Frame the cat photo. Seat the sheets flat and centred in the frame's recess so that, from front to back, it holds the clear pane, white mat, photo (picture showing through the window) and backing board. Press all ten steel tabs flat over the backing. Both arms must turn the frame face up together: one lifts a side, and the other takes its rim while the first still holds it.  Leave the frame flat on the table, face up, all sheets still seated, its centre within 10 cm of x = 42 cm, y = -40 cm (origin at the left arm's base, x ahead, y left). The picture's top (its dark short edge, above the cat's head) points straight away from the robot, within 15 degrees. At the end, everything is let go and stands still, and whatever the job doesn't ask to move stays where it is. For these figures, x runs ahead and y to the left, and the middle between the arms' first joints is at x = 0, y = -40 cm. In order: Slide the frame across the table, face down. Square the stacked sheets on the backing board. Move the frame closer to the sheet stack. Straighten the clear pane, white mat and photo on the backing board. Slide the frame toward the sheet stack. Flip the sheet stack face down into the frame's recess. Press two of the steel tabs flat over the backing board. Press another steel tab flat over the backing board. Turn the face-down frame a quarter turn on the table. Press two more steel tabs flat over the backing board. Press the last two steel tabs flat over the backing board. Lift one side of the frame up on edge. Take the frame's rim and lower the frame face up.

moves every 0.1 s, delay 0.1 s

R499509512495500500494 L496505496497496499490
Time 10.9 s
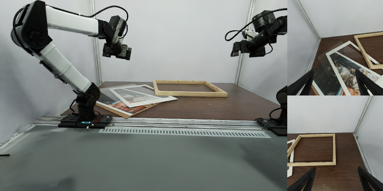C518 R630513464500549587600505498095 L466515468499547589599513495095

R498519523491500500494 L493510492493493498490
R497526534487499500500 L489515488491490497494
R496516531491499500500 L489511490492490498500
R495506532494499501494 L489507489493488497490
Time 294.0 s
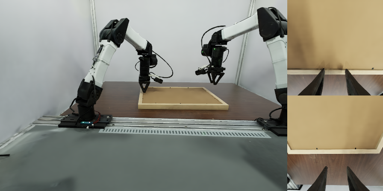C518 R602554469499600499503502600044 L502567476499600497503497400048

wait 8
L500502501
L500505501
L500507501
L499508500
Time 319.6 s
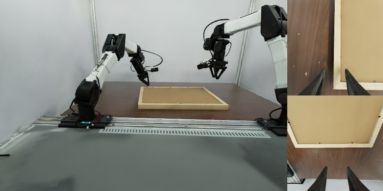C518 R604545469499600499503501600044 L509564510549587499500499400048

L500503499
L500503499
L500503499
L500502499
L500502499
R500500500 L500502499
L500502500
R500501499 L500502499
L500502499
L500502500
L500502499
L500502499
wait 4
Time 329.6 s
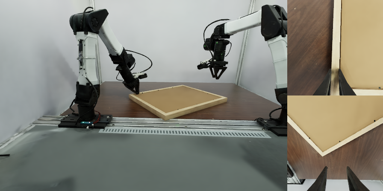C518 R604545469499600499503501600044 L491569473540588526557497418018

L501494507502498499490
L502493507503500499490
L503494507503501499490
L503494506503501499490
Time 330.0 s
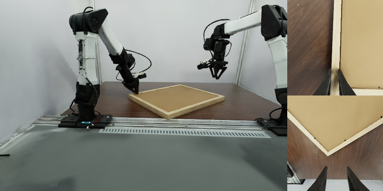C518 R604545469499600499503501600044 L490569473539588526560497420018

L503494507503501499490
L503494506503501499490
L503494506503501499490
L503494506503501499490
L503494506503501499490
L503494506503501499490
L503494506503501499490
L503495504503502498490
L503496503502502498490
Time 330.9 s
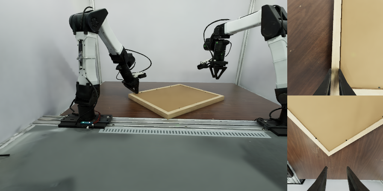C518 R604545469499600499503501600044 L490568474539588527560498420018

L503497502502502498490
L503497502502502498490
L503497502502502498490
L503497502
L503497502
L503497502
L502498502
L502498501
L502499500
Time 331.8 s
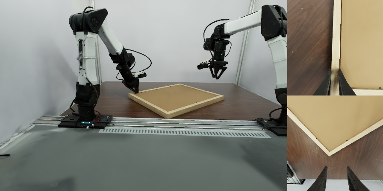C518 R604545469499600499503501600044 L490568475539588528559500419018

L502499499
L502500498
L502500498
L502500498
L502500498
L501500498
L501500498
L501500498
L501500496499498499490
L500501494499497499490
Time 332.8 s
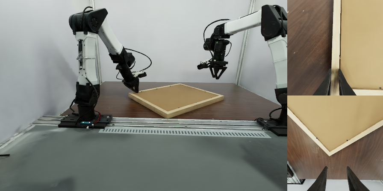C518 R604545469499600499503501600044 L490567475539587529559501419018

L499501491498493499490
L499503489498490499490
L499504487497486500490
L500504486497483500490
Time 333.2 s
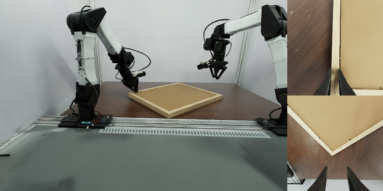C518 R604545469499600499503501600044 L489566474538586533563501423018

L501505479497480500490
L500506472497478500490
L500506466496476500490
L500506464497474500490
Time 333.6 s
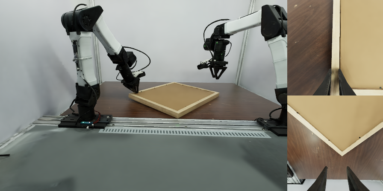C518 R604545469499600499503501600044 L490566467534586538573501432018

L501506465497472500490
L501507466497471501490
L501507467498470501490
L500507467498468502490
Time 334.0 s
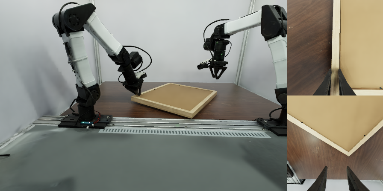C518 R604545469499600499503501600044 L495566455528586541584499445018

L500507465499468503490
L498506464500467504490
L497506464500466504490
L496505466500466505490
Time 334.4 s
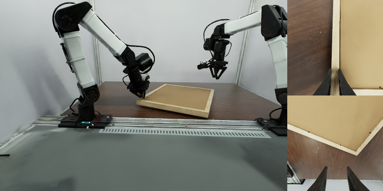C518 R604545469499600499503501600044 L500566442522587545592496462018

L497504472501467506490
L496505478502468506490
L493506484503471507490
L489506488503473508490
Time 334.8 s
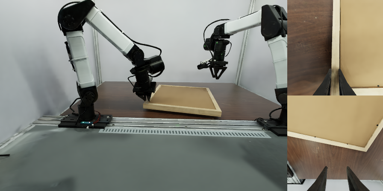C518 R604545469499600499503501600044 L507566431515588545598493480018

L486505494504478509490
L483505498505481510490
L479508502505485511490
L478510505506488511490
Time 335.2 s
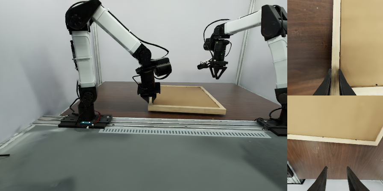C518 R604545469499600499503501600044 L509566428511589545599491493018

L478511506506491512490
L478512506506493512490
L478511506506494512516
L477510506506494513516
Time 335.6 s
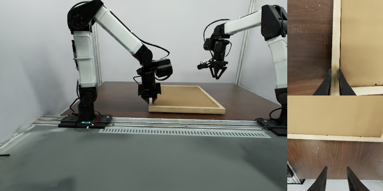C518 R604545469499600499503501600044 L509567428511589545599490497019

L477510506506495513514
L473511504506498517500
L471512504506499518500
L470512503505500519500
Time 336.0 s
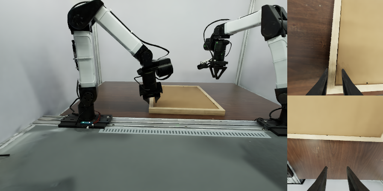C518 R604545469499600499503501600044 L511567429513588547599485502033

L471506503505501519511
L473498501503501517511
L478486500502501513510
L482479499501501511500
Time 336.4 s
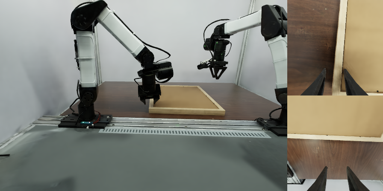C518 R604545469499600499503501600044 L508567430505587549600493503044

L482483498501501510500
L481488498501502509500
L480494497501502509500
L481496497501502509500
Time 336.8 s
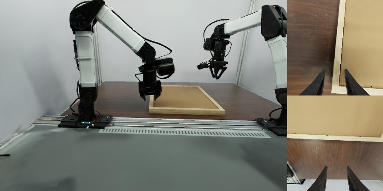C518 R604545469499600499503501600044 L508564431504587550600494503046

L482497497501502508500
L483497497501502508500
L485498497500502507500
L487500498500501506500
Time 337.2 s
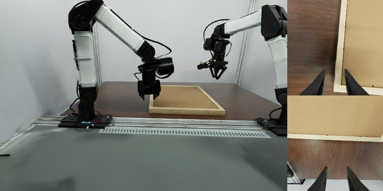C518 R604545469499600499503501600044 L506562430502586550600496502046

L490501498500501505500
L493502499500501504500
L496502499
L498502500
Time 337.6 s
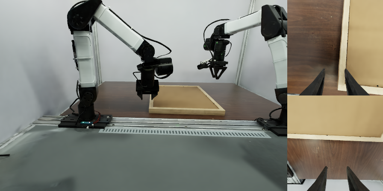C518 R604545469499600499503501600044 L504562430499586550600500502046

hold
hold
hold
hold
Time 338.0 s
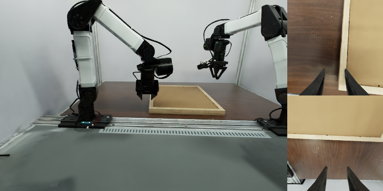C518 R604545469499600499503501600044 L504562430499586550600501501046

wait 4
L500500499
L499500497499499500500
L499500497
L499500497
L500500497
L500500497
L500500497
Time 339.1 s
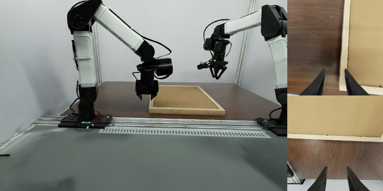C518 R604545469499600499503501600044 L503563430498586550600502501046

L501500498
hold
hold
hold
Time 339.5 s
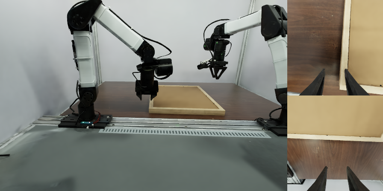C518 R604545469499600499503501600044 L503563429498587550600501501046

R495505487500503500500 L502496499498504500500
R490510474501507499500 L504493499497508502500
R486513464502511499500 L505491499496511503500
R480509463506513500500 L506491500495515504500
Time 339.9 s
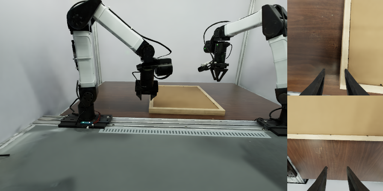C518 R604550461501600494507506600044 L503562429498587549600503498046

R478506468509514501500 L509491501494517504500
R480508470509516501500 L510492502493519504500
R480511471508517501500 L511493503493519504500
R480513471508517501500 L511494502493520504500
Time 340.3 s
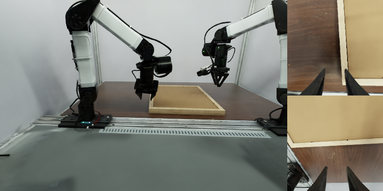C518 R598553447501600496518503598044 L503562428499590544598509484046

R480513471508517501500 L512493502493520503500
R480513470509517501500 L513493502493520503500
R480512470509518501500 L513493502493520503500
R481513470508518501500 L513493502493520503500
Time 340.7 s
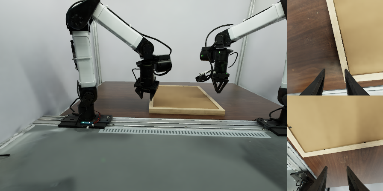C518 R593558434503600499529500596044 L505562428501592538594512467046

R481515471508518501500 L512495502492522504500
R482517473508518501500 L512496502492523505500
R486514482507515501500 L511497502493520505500
R490516494507511502500 L511499501493522506500
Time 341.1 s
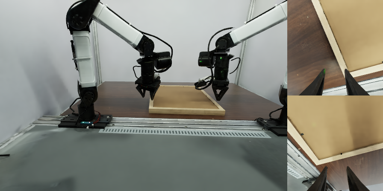C518 R589563422505600501541497591044 L507561428503595532586513451046

R493518505506508503500 L511500501491524507500
R495515508506505502500 L511500502490526507500
R495510508505503502500 L512500502490528507500
R495505507505502501500 L511500501490529508500
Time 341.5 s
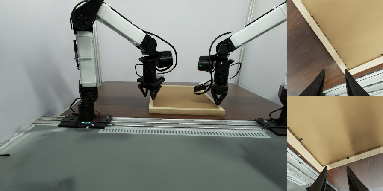C518 R589566422503600503547496588044 L509561428502597524574515434046

R496505506504501500500 L511500500489529508500
R498505505503500500500 L511500501489529508500
R498505504 L510500501489529508500
R499505503 L508503500489528507500
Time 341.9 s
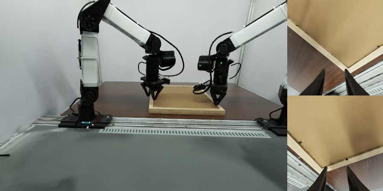C518 R588566423502600505548495588044 L511561428499599516554514417046

R499504502 L507505500490526506500
R499502501 L505508500492519504500
L505509500494512502500
L506509501496507500500
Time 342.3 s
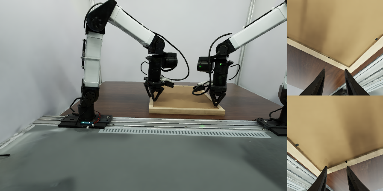C518 R588567423503600506547493588044 L512563428495599511536512408046

L506510502496504499500
L506511502497503498500
L505511502497503498500
L505510502497502498500
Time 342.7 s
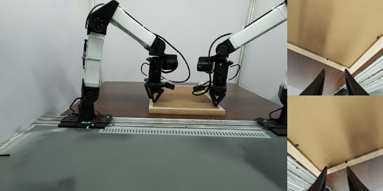C518 R588567423503600506547493588044 L512564428495599510534511407046

L503509501497502499500
L502508501497502500500
L501508501497502500500
L501508501497502500500
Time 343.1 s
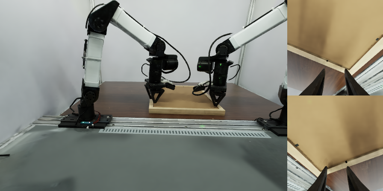C518 R588567423503600506547493588044 L513565428495599510534511407046

L501507501
L501504501
hold
hold
